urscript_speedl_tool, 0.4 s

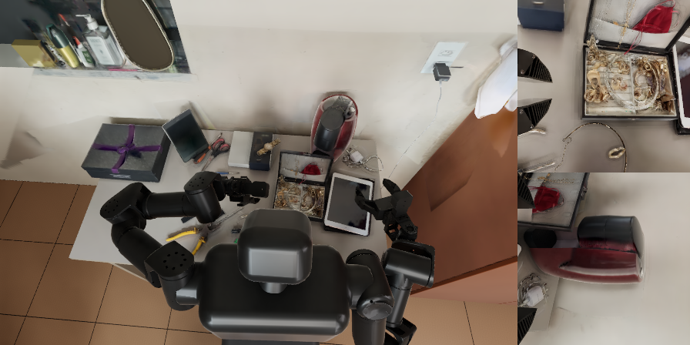R 356 947 481, -25 27 93, 96 -1 26, 94. L -35 1039 474, 42 88 24, -13 32 -94, 18. Camera 1174, -2 88 48, 100 2 0

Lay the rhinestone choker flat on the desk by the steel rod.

speedl(in_tool([0.000, 0.000, 0.000, 0.00, 0.00, 0.00]), a=5) # right
rq_move(0) # right
speedl(in_tool([0.102, -0.003, 0.078, -0.40, -0.22, 0.53]), a=5) # left
rq_move(208) # left
